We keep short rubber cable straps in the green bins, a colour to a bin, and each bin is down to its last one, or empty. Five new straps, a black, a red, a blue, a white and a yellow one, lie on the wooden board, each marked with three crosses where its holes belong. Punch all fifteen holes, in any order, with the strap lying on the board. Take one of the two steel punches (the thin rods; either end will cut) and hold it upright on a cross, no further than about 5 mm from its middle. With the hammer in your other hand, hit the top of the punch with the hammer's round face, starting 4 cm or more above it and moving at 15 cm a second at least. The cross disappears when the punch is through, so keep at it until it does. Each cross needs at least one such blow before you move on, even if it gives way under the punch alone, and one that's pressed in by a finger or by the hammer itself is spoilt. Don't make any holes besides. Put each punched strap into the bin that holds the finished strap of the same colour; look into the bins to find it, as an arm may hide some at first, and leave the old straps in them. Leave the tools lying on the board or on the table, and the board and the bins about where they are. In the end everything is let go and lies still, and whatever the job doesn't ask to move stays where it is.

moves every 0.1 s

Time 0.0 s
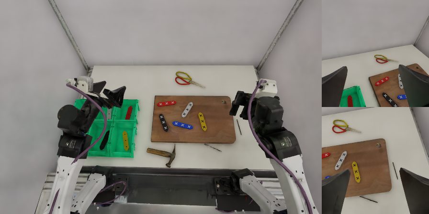C558 R578659352511537592599507485088 L451635360538485591590485459088

R504513503493499500460 L506513496497504507462
R508527506487498500460 L511525491495509513462
R512539508481497500460 L516536487492512519472
R511547510477495500479 L520542483492515523500
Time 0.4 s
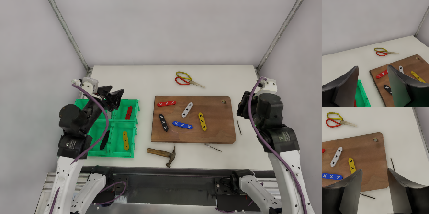C558 R581665353512547588598506483041 L453641359544494590589491455050

R508549508476492500483 L522545482491517525500
R507549507477491500493 L522546481491518526500
R508547506477491500500 L521546481491518526500
R508546505478492500500 L521546481491517526500
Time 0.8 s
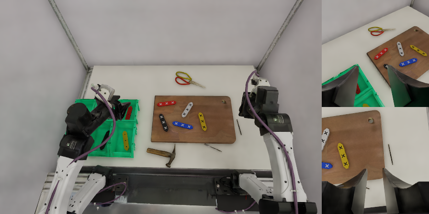C558 R585680357508567574599503486029 L459654354557514581581505442050

R509546505477492500500 L520545482492517526500
R510544504478493500500 L518543483492517526500
R512542504479493500500 L515541484493515526500
R512540505479493500500 L514539485493515525500
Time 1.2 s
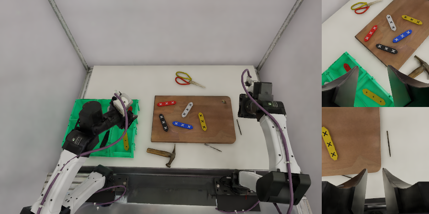C558 R588695359505583555600501490029 L466669348564537567567515427050

R513538505480493500500 L514536485494515525500
R513536507480493500500 L512533486495514524500
R514533508481494500500 L512531487496514524500
R514533508481494500500 L512529487496514523500
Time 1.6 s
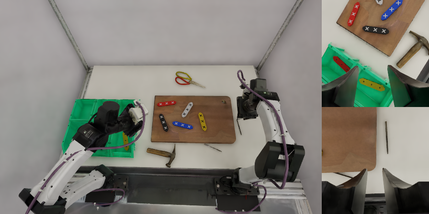C558 R592709361502594535600500495029 L472683343562559551550521416050

R515533507480494500500 L512528488496514523500
R515534506480494500500 L512528488496514522500
R516534505479494500500 L512528488496515522500
R516535504479494500500 L512527489496515522500
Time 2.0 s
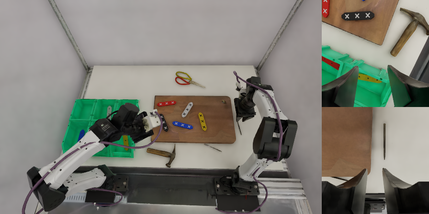C558 R595722365499599515600501500029 L476697338552578535531521407050

R516534503478495499500 L513527489496515521500
R518535502477495499500 L514525489496515521500
R514521498483496498500 L514527489496515521500
R511508493489497498500 L515527489495515521500
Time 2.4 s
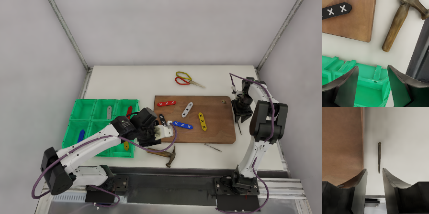C558 R598734368499600497600501504029 L481708334537590521511518402050

R507495490494498498500 L515528489495515520500
R506490492497499499500 L515527489495515520500
R506490493 L510515493497511514500
R506490494 L509513494497511513500
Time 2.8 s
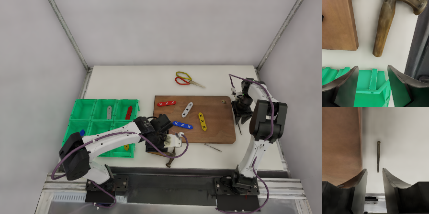C558 R599734367499600494600501505029 L484719330522597510496511401050

R505491495 L509510495497510511500
R503493497 L511512494497510512500
R501495499 L507509494498508510500
R500496500 L505506495498507508500
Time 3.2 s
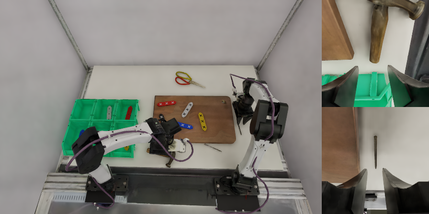C558 R600733365500600492600501505029 L487725328510599505487506401050

R500496501 L504502496498506507500
R500497502 L506502497498507507500
R500498502 L505504496498507507500
L503503495498506507500
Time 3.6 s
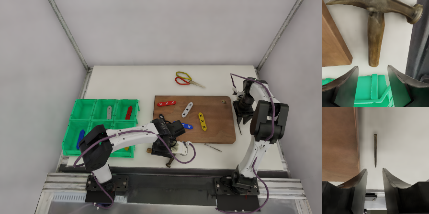C558 R600732366500600493600500505029 L488728327505600502482503402050

L503501496498506506500
L504501497498505506500
L504501497498505505500
L502499497499504504500
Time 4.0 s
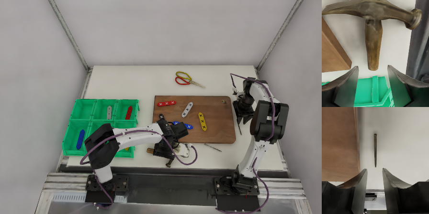C558 R600732366500600493600500505029 L490730327501600501480501402050

L501496498499504503500
L501493499500503502500
L501493499500503502500
L500494499500503502500
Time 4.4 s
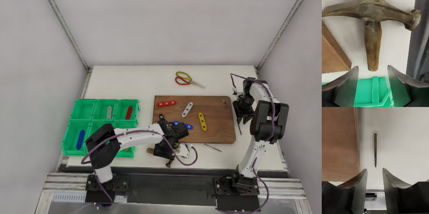C558 R600732366500600493600500505029 L490730327500600500479500402050

L500494499500503502500
L500495499
L499497499
L499499499
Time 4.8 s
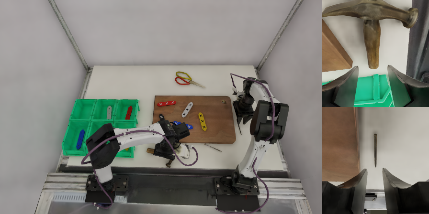C558 R600732366500600493600500505029 L490729326499600500476500403050

hold
hold
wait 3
R500510500 L500510502500499499500
R500518501 L500518504500498499500
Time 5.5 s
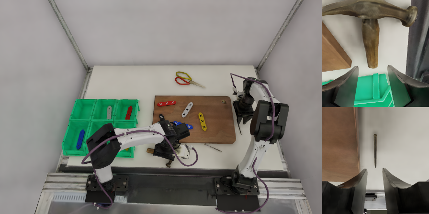C558 R600732366500600494600500505029 L490729326498600500476500403050

R500524500 L499524505
R499524497 L497523504
R499526494496500500500 L496522502
R499526494496500500500 L496519502
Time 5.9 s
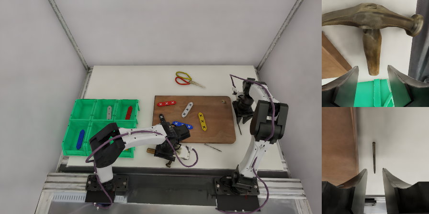C558 R600734367501600496600499505029 L491733327498600500476500403050

R499526494496500500500 L496519502500498499500
R498526492495500501500 L495519502
R498523492495500501500 L495517502
R498522492495500501500 L495517502
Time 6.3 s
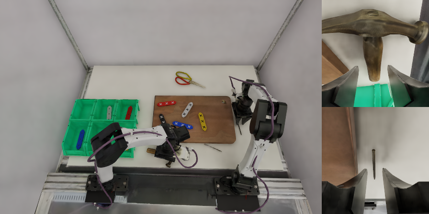C558 R601738368501600497600499505029 L491737327499600500476500403050

R498522491495500501500 L495517502
R498522491495500501500 L494517501
R498520491495500501500 L494514501
R498518491495500501500 L494511501
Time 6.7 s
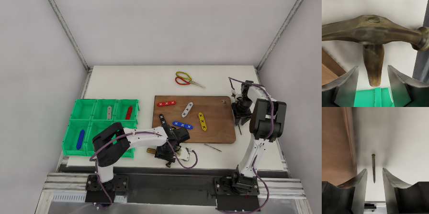C558 R601740368501600497600499505029 L491739327499600501476500403050

R498516490495500501500 L494509501
R498515490495500501500 L493508501
R498513490495500501500 L492508501499497501500
R498510492496500500500 L493507501
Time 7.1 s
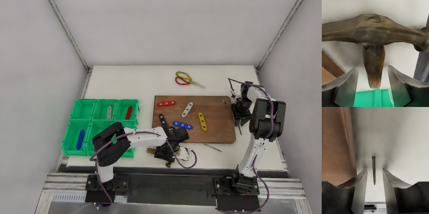C558 R601741368501600496600500505029 L490740327498600500477500403050

R498510493497500500500 L497504500
R498510493496500500500 L499502499
R498510493496500500500
R498510493497500500500
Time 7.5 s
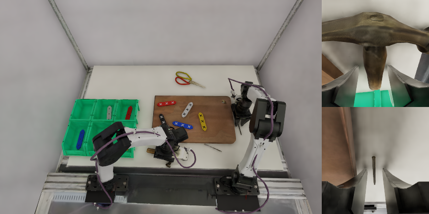C558 R601741368501600496600500505029 L489741327498600500478500402050

R498510493497500500500
R498510492496500500500
R498510492496500500500
R498510492496500500500
R498510493496500500500
R498509493496500500500
R498507493496500500500
R498507493497500500471 L500499499500500500460
R498507493496500500471 L500499499500500500460
R498507493497500501481 L501499500500501500461
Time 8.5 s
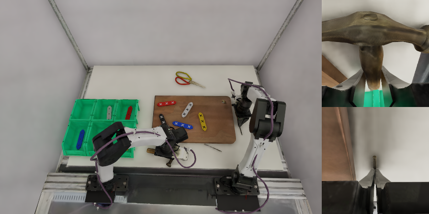C558 R601741367502600495600498505004 L489741327498600500479499402025

R497505494497500501500 L501500501500501500476
R497505494497500501500 L501500501500501500476
R497505494497500501500 L501500501500501500476
R496505494497500502497
R496505494497500502497
R496505495497500502497
R497505495
R497505495
R497505496
R497505496
R497505496
R497505496
R497505496
R497505496
R497505496
R497505496
R497494496 L501496501
R497483496 L501493500
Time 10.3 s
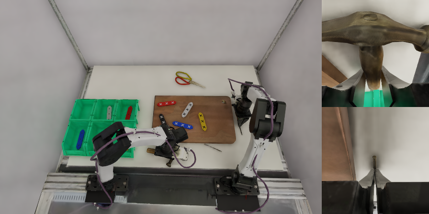C558 R601741367502600495600498505004 L489741327498600500478499402025

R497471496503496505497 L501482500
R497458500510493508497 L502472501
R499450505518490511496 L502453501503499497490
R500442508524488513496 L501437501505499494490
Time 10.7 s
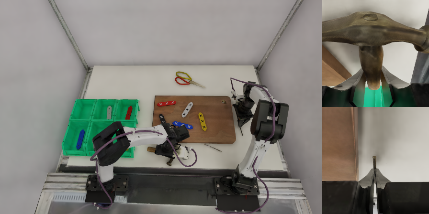C558 R600736365494600497599506509005 L490737328497600500477499403025

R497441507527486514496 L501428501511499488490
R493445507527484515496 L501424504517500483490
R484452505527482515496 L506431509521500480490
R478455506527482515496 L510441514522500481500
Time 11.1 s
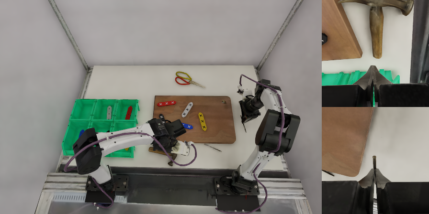C558 R600725365482597514597515520005 L492719328512599510476513404000

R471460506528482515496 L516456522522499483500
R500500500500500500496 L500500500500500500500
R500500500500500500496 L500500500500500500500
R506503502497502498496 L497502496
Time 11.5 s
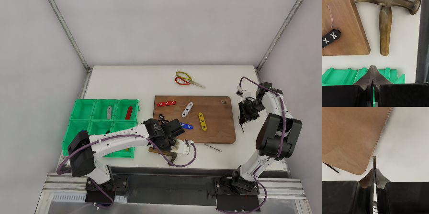C558 R596725362472594517593523527005 L493714330517597518475522406000

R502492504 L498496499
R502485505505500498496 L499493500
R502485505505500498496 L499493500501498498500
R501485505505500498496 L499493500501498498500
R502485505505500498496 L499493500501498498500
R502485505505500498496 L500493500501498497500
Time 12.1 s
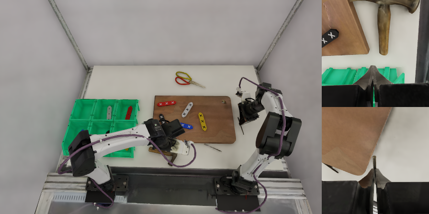C558 R596725362472595516593523527005 L492714330516597517475521406000

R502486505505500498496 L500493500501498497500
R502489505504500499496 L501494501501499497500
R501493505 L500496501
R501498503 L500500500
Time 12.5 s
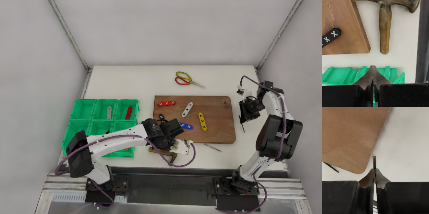C558 R596722363473594520594521528005 L492712330519597518475523406000

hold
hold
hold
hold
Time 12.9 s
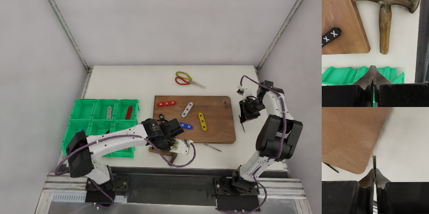C558 R596722363473594520594521528005 L492712330519597518476523406000

L502512499497499504540
L503523498493498508540
L503523498493498508540
L504527497491498509512
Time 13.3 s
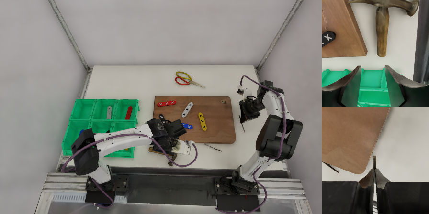C558 R596722363473594520594521528005 L493717329513598515476517404044

L503523496491498508509
L504521497492498507500
L502517497493499506500
L500515497494499506500
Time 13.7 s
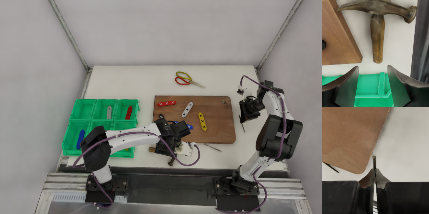C558 R596722363473594520594521528005 L494722329508599509476511403050

L500512498494499506500
L500513498494498506500
L499514498494498506500
L497514497494499506500
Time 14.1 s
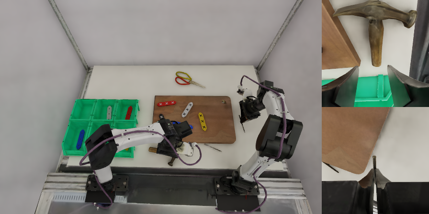C558 R597722363473594520594521528005 L495725328505600506477507403050

L498513497494499506500
L498512498494499506500
L498510498495499505500
L497507498496499504500
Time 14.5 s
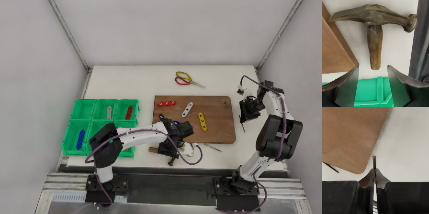C558 R597722363473594520594521528005 L495728328502600503478503403050

L497504498497500503500
L497504498497500503500
L497504498497500503500
L497504499497500503500
L497504499498500503500
L497503499
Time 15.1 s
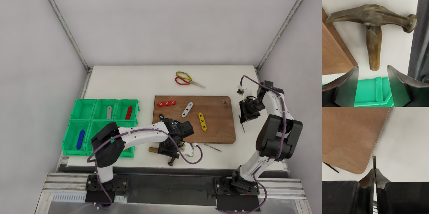C558 R596722363473594520594521528005 L495729328500600501478501402050

L498501499
hold
hold
hold
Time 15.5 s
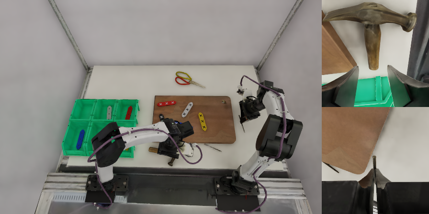C558 R596722363473594520594521528005 L494729328499600501478500402050

hold
L500510500
L500518501500499500500
L500524501
L499522500
L497522499
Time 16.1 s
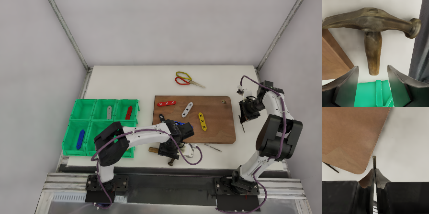C558 R596722363473594520594521528005 L495732328498600500478500402050

L498519500
L498519500
L497519499
L497516499
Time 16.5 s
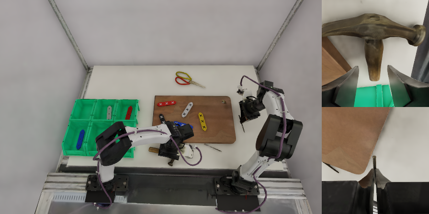C558 R596722363473594520594521528005 L495736328499600500478500402050

L497516499
L497516499
L496516499
L495514499
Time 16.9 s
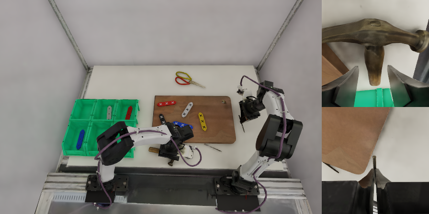C558 R596722363473594520594521528005 L495738328499600500478500402050

L496511499
L496509499
L496508498
L495508498
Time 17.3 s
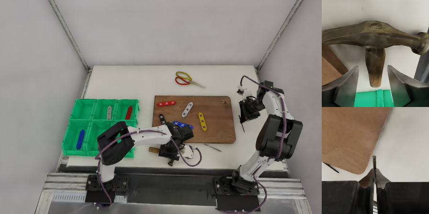C558 R596722363473594520594521528005 L495739328500600501478501402050

L495508498
L495507498
L498504499
hold
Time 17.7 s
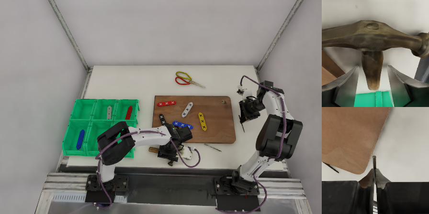C558 R596722363473594520594521528005 L494741328498600500479500402050

hold
hold
L499500500500499500460
L499500500500500500460
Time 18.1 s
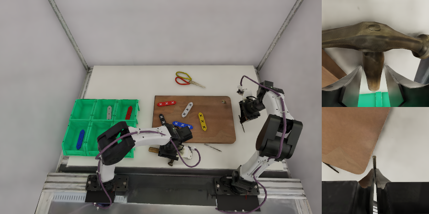C558 R596722363473594520594521528005 L494741328499600500479500402032

L499500500500500500460
L499499500500500500476
L499499500500500500476
L499500500500500500476
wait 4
R496490500 L499497498
R493480500 L499494496
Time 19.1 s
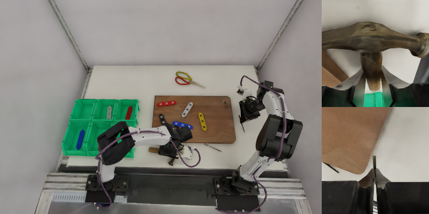C558 R596722363473594520594521528005 L494741328499600500479500402025

R483476500505497503496 L499483496
R474473501510494506496 L499472496
R470474501516492508496 L500458497502500498490
R467477500518490510496 L502443498504501495490
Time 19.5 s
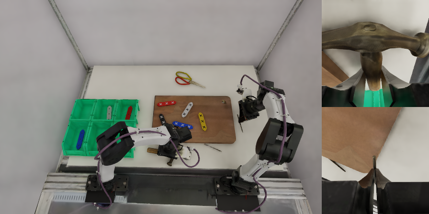C558 R592718362467591524592525531005 L492739327497600499480498402025

R470483502518489509496 L508437501506501492490
R470486506521487510496 L512432505512501487490
R468488508523486511496 L511433506516502484490
R474487508520488509496 L508449504514502488490
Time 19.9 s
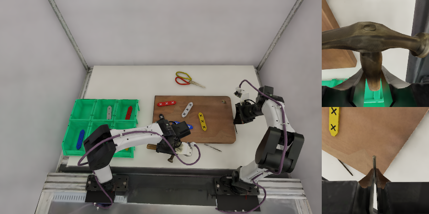C558 R586717360458585532587529539005 L494726327506600505480506402025

R473484510523487510496 L512450509517503486490
R471482511525486510496 L515452514519502485490
R475486508521488509496 L514462514517502488490
R473484508522487509496 L522459520519502484490
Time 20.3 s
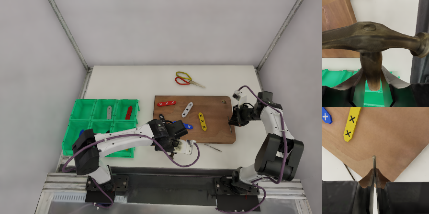C558 R579716360446573541580530552005 L495715329517597517480520404025

R470482510525486511496 L529459526521503482490
R466483508527485513496 L536459533524503479490
R462481506529484514496 L541457537526504477490
R462478508531483514496 L543455540527504475490
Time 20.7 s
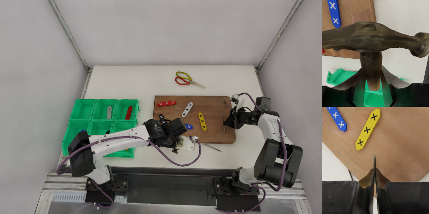C558 R572717360435561546573530562005 L499710334527592529483534408025

R463477509532483514496 L545453542528504475490
R466476509531484513496 L545450543529504474490
R468477509529485513496 L546446544530504473490
R471476508527486511496 L545443545530503472490
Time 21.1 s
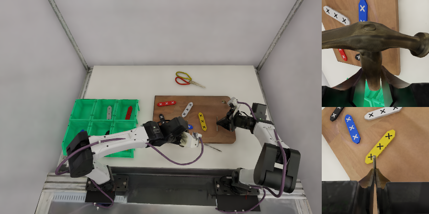C558 R564716360423541549561524575005 L508707342541581541484551415025

R478477508521489508496 L537445536525501476490
R480478507519490507496 L537441536525501475490
R481479505518491507496 L537440535525501475490
R480483502517491508496 L539440538526501473490
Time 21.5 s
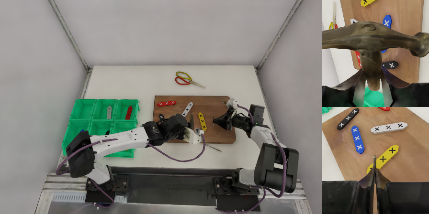C558 R558714361417527549554516583005 L516702351554566552491566425025

R480484501515491507496 L539439539527501473490
R482483503516491506496 L541439539527501473490
R484484504515492506496 L541443538527501474490
R484488502513492505496 L540445537526500474490
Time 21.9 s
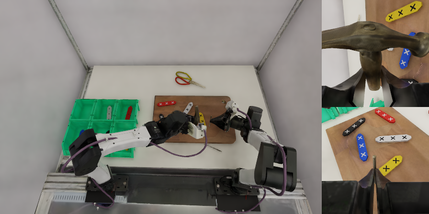C558 R555713361413517547549511587005 L524698359563550559499577436025

R486490502511493505496 L538447535526500474490
R486489502512493504496 L537446533525501473490
R489491502511493504496 L536447531525501473490
R491494501511494504496 L535447529525501473490
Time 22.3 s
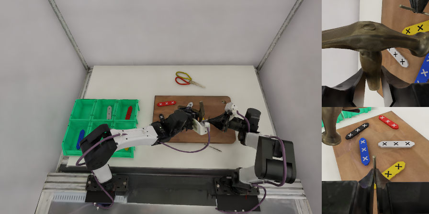C558 R552713361411510544545508589005 L531698368568534565508584447025

R493492502509495502496 L534449527525502473490
R494491501508496501496 L531449523524502474490
R495488502507497500496 L526447518522502475490
R496495501506497500496 L519447512518501478490
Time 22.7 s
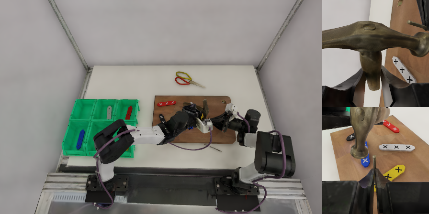C558 R552713361410506542543505590005 L537702373571522566514588455025

R496501501504498500496 L514446507516501480490
R496506500503498500496 L511448504514500482490
R496507500 L509454504513500483490
R496503501503499499496 L507460503512500485490
